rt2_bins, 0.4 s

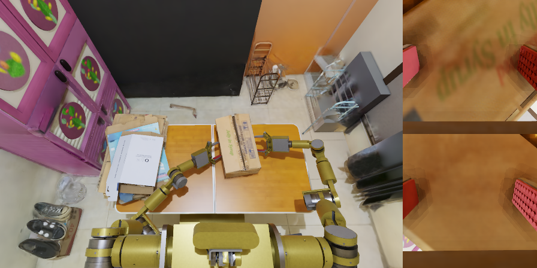R 575 -267 86, 21 86 -46, -75 -16 -64, 83. L 540 -40 81, 53 -77 -35, 71 18 68, 83. Camera 54 49 1323, 43 2 -90, 0 -100 -2

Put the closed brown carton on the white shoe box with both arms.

0 128 131 137 128 128 128 0 128 133 136 128 128 128 0
